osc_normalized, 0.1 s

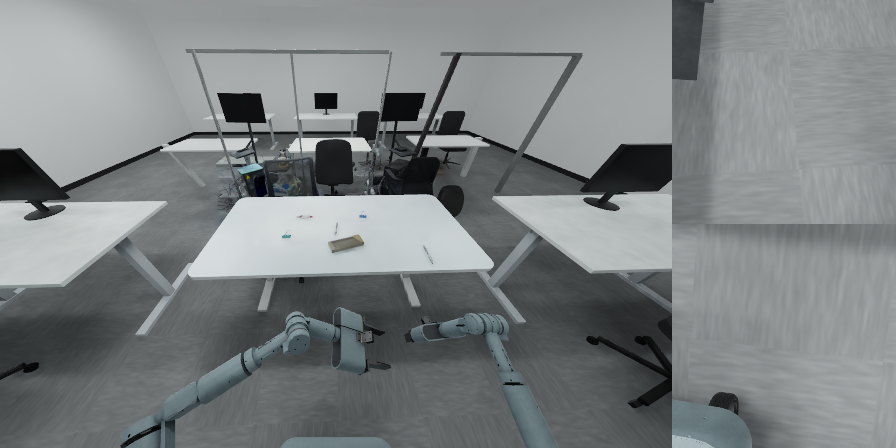R 526 -331 -28, 26 15 -96, 14 -98 -11, 88. L 436 -146 113, -2 -83 -55, -100 3 0, 88. Base. Camera 212 2 797, 79 0 -62, 0 -100 0

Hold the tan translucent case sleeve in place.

[-0.037, 0.038, 0.114, -0.002, 0.053, 0.050, -0.98, 0.000, 0.000, 0.000, 0.000, 0.000, 0.000, -0.99, 0.000, 0.000, 0.000]
